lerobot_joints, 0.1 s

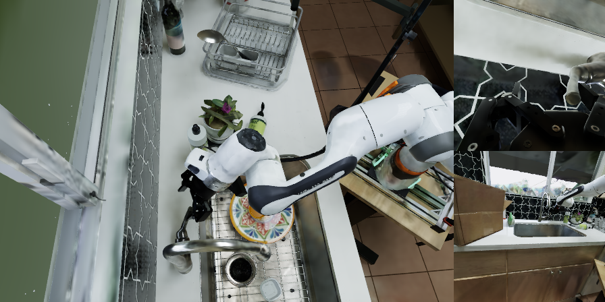R joints -32 34 -6 -83 17 151 -17, 684 -502 365, 50 -28 -82, 50 86 1, 88. Camera 796 -246 1219, -35 -29 -89, -64 77 0
{"j1.pos": -31.6, "j2.pos": 33.7, "j3.pos": -6.4, "j4.pos": -83.0, "j5.pos": 16.5, "j6.pos": 150.9, "j7.pos": -17.2, "grip.pos": 100}

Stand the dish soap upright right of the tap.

{"j1.pos": -30.0, "j2.pos": 25.2, "j3.pos": -7.9, "j4.pos": -90.6, "j5.pos": 15.1, "j6.pos": 150.1, "j7.pos": -15.5, "grip.pos": 100}
